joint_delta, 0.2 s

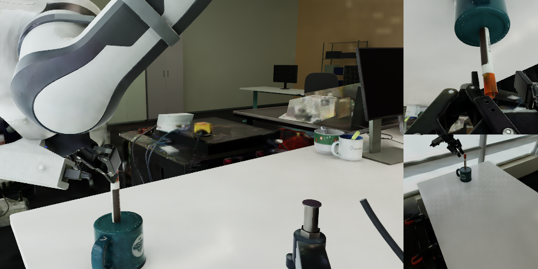R joints 50 38 -9 -89 -42 114 118, 608 350 203, 40 -52 -75, 81 59 2, 48. Camera 12 531 408, 80 -56 -21, -57 -82 0

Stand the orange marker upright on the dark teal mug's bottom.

R507484512517526457476501
